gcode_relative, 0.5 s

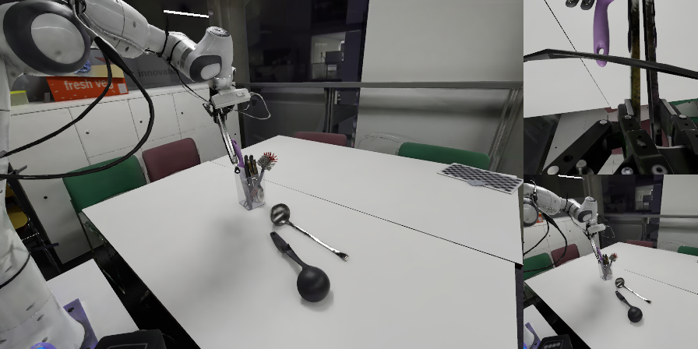R 715 227 389, 24 46 -85, -95 31 -10, 29. Camera 105 -588 587, 65 64 -42, 68 -73 -6

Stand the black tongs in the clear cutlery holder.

G91 G1 X28.9 Y-31.9 Z11.7 A8.3 B-1.2 C-2.6 S0.5
